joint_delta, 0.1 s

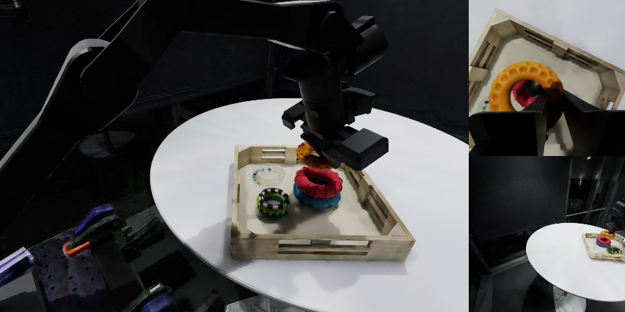R joints -16 138 131 -61 1 2, 533 -154 114, 35 -12 -93, -31 -95 1, 13. Camera 132 -323 367, 58 62 -52, 73 -68 -1

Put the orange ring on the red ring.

R500502491512503502496
